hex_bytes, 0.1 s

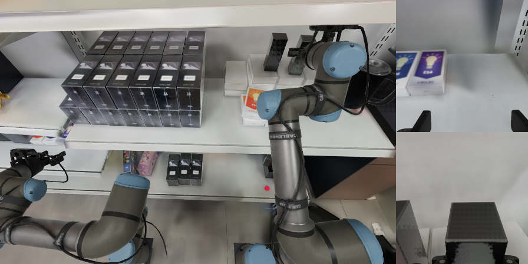R 375 376 649, 19 42 89, 98 0 -21, 41. L -727 763 472, 5 53 85, 100 -1 -6, 88. Camera 1187, -3 80 61, 100 3 0

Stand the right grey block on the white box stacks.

800800800800800800263800800800800800800000
